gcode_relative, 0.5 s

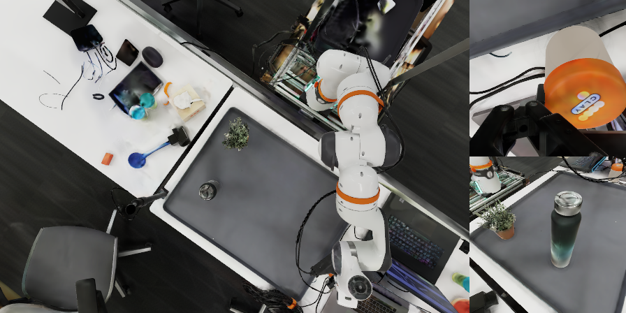R 656 492 101, 12 32 -94, -94 34 -1, 71. Camera 538 -149 1169, -5 -3 -100, -57 82 0

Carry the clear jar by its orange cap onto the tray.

G91 G1 X-62.5 Y-99.6 Z6.4 A-0.1 B-0.1 C2.8 S53.7
